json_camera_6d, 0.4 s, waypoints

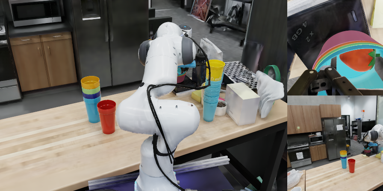R 195 -128 1722, -5 67 74, -100 -1 -5, 60. Camera 867, -1 -86 -51
{"arm": {"position": [0.195, -0.128, 1.722], "rotation": [0.024, 0.745, -0.666, -0.999, -0.013, -0.050], "gripper": 0.060}}

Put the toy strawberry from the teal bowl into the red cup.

{"arm": {"position": [0.195, -0.129, 1.722], "rotation": [0.026, 0.745, -0.667, -0.999, -0.011, -0.051], "gripper": 0.038}}
